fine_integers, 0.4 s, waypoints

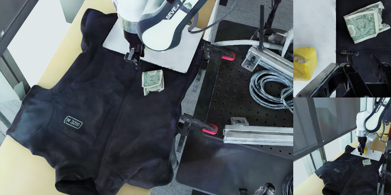R 536 18 98, -2 -1 -100, -2 100 -1, 36. Camera 307 564 940, 17 -45 -88, -94 -35 0
53633,1821,9822,276,-31254,87,3631

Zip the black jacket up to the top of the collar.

54433,1827,9812,443,-31340,35,3690
